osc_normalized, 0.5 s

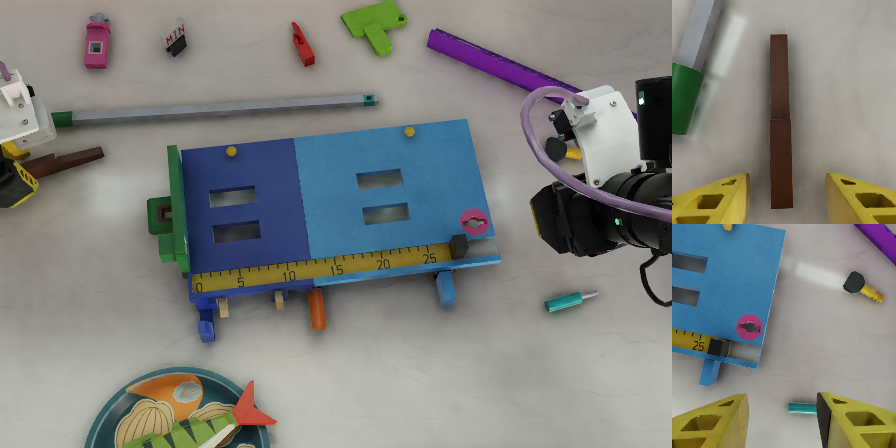R 324 -247 178, 47 18 -87, 34 -94 -1, 34. L 441 304 27, 17 -47 -87, -94 -34 0, 37. Camera 3 2 859, 40 -5 -91, -3 -100 4

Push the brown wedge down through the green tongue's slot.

[0.000, 0.000, 0.000, 0.000, 0.000, 0.000, 0.27, 0.007, -0.022, -0.041, 0.000, 0.000, 0.000, 0.19]
